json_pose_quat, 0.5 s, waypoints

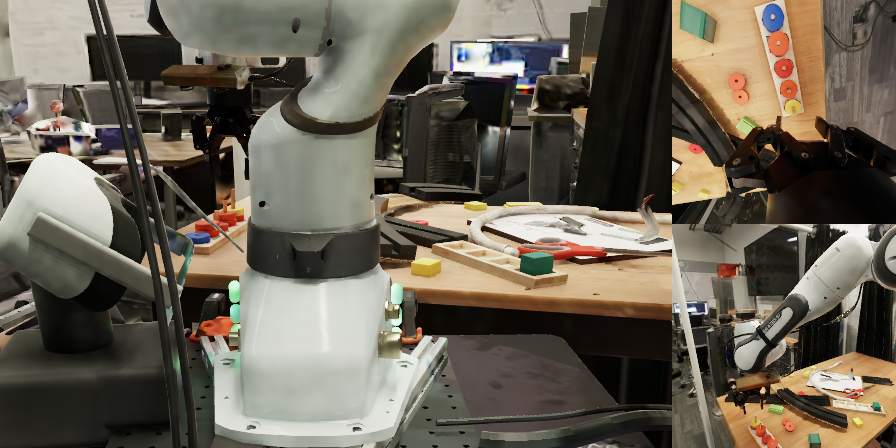R 613 176 88, 0 0 -100, 40 92 0, 58. Camera -714 -50 274, 98 4 -20, 4 -100 0
{"arm": {"position": [0.613, 0.176, 0.088], "rotation": [0.002, -0.202, -0.979, 0.002], "gripper": 0.058}}

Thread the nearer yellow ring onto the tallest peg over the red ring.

{"arm": {"position": [0.606, 0.174, 0.126], "rotation": [0.001, -0.202, -0.979, 0.001]}}
